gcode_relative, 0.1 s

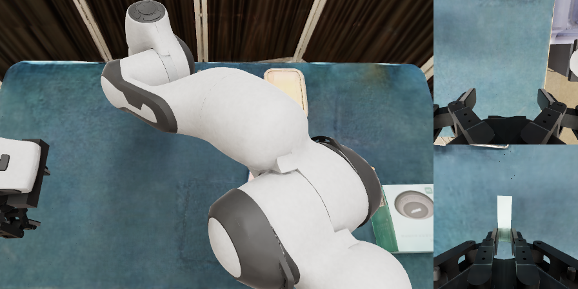R 662 129 98, 1 17 -98, -100 5 0, 17. L 330 261 313, -1 -1 -100, -100 -2 1, 85. Camera 210 -56 855, 38 0 -93, 0 -100 0

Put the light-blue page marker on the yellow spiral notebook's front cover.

T1 G91 G1 X-1.9 Y-3.3 Z16.8 A0.0 B0.0 C0.0 S0.1
